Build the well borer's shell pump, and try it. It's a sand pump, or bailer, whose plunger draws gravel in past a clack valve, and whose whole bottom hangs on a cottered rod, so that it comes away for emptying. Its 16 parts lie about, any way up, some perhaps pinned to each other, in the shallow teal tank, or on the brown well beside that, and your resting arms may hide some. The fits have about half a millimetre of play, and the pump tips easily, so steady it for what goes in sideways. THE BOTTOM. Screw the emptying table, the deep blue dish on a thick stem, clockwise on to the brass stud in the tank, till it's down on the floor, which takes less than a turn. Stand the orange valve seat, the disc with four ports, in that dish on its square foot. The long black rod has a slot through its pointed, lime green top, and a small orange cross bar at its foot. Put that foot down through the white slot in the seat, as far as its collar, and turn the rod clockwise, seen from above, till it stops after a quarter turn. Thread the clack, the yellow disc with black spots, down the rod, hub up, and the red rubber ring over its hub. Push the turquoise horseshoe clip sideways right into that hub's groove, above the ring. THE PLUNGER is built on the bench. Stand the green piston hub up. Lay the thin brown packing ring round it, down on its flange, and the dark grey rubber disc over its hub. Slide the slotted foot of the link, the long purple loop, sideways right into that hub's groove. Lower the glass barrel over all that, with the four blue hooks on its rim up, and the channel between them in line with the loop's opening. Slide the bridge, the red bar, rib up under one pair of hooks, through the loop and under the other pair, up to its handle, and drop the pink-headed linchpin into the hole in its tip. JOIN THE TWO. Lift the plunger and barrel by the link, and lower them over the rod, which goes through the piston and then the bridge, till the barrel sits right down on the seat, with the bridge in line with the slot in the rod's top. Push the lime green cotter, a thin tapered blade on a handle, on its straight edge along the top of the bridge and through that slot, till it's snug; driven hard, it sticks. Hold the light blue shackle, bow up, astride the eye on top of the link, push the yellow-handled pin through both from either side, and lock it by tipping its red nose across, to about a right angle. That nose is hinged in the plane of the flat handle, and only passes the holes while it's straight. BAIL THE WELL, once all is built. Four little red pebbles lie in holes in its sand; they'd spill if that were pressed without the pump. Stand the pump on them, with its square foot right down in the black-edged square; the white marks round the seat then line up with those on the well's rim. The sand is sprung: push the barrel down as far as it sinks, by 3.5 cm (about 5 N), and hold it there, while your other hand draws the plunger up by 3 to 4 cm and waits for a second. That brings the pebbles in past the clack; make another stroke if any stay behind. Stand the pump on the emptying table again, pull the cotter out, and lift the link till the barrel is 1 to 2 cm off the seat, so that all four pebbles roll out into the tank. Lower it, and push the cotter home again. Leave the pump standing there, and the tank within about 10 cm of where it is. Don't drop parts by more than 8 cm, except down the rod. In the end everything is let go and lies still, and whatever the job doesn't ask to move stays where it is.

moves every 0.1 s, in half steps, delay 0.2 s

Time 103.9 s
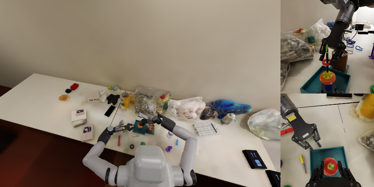C549 R504787385440576524536500593035e607723321 L489794378592525530531500405020e408743288

R498520498e497520494
R495514497
R495512497502500502500
R496512499
R497514496
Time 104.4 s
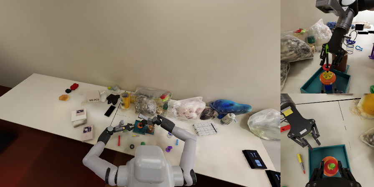C549 R504791385440576524537499593035e606726320 L489794378592525530531500405020e408743288

R500512500502498500500
R500508500
R498504498
R495500497
R497500496
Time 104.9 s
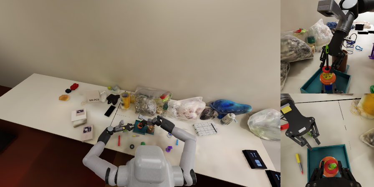C549 R504793385440576525536498593035e606727320 L489794378592525530531500405020e408743288

R497500496
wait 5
R498506500
R498510500500500498500
R500510500
R502510502
R502512502
R502512500
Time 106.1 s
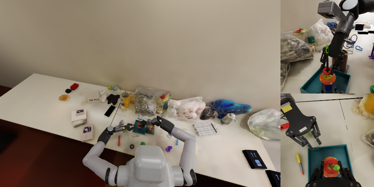C549 R503795385440576525536498593035e605728320 L489794378592525530531500405020e408743288

R500508500
R500504502
hold
hold
R502502502500500500514
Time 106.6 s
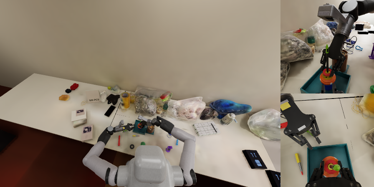C549 R503796385440576524536498593035e605728320 L489794378592525530531500405020e408743288

R500502500500500500510
R500500500500500500506
hold
hold
hold
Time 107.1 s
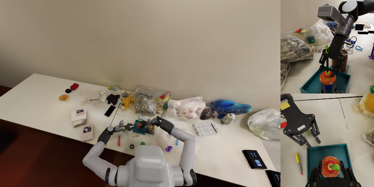C549 R504796385440576525536498593045e606728319 L489794378592525530531500405020e408743288

R510488496
R519476493
R533456489
R541444487
R528460496
R511482502
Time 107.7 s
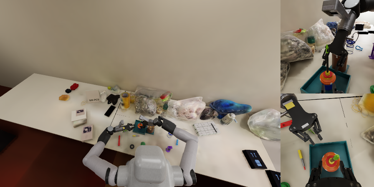C549 R509790382440577524535498594045e609726318 L489794378592525530531500405020e408743288

R500494500
R500496500
hold
hold
hold
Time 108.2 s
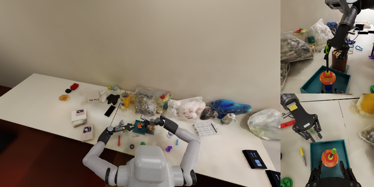C549 R510788382440576525536498593045e612724317 L489794378592525530531500405020e408742288

L516504483499504504525
L531508467499508506525
L545510452499512508516
L548512446499514508500
L552510443499516508500
L533508464499510506500
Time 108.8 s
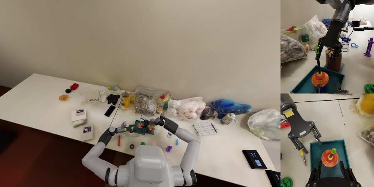C549 R510788382440576525536498593045e612724317 L496796370592531523524502403045e407742287

L533506464501508506500
L541510455501510508500
L553510441499516508500
L533506464499510504500
L533502466501508504500
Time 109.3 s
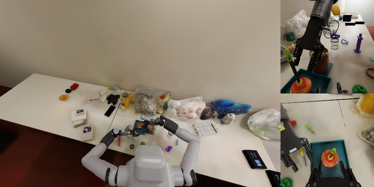C549 R510788382440576525536498593045e612724317 L506799359592538514514503401045e406741286

L542508457501512508500
L554508443499516508500
L535502466499508504500e508512499
L535502466501508504500e510514496
L543508455501512506500
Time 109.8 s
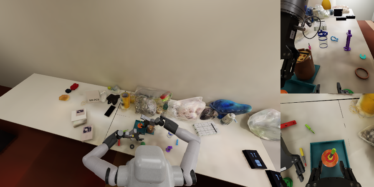C549 R510788382440576525536498593045e612724317 L515801349590543506505503400045e407743287

L556508442499516506500
L537504464499510504500
L535502466501508504500
L544508457501512508500
L556506442499516508500
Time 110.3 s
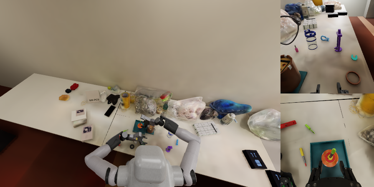C549 R510788382440576525536498593045e612724317 L524804339587549498496504400045e410745288

L535500466501510504500
L535502466501510504500
L543508455501512508500
L556506442499514508500
L535502464501510504500
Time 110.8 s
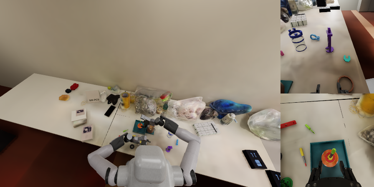C549 R510788382440576525536498593045e612724317 L534806328583555489485503401045e414748291

L535502466501510504500
L544508457501512508500
L552504447499514506500
L535500464498510502500e525518506
L528502471501508504500e523516502
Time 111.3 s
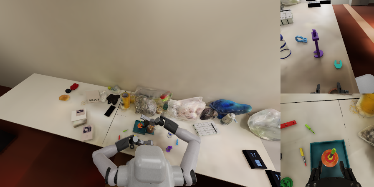C549 R510788382440576525536498593045e612724317 L544808317578560481475501403045e420751294

L526504474501506504500
L528500471500508502500
L521504476500506502500
L517502481500504502500
L514502486500504502500
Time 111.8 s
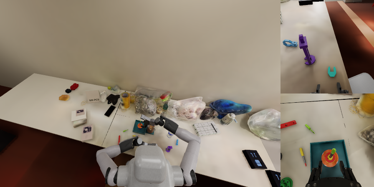C549 R510788382440576525536498593045e612724317 L550809311575562477470501405045e425755296

L514500488
L513500490500504502500
L511504490
L511502490500502502500
L507502493
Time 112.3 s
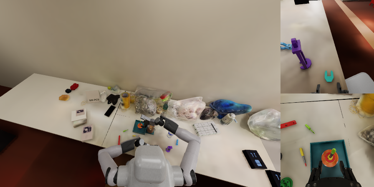C549 R510788382440576525536498593045e612724317 L553810308573563475467500406045e428756297

L504500497
hold
hold
L512508496
L521518493
L532528487
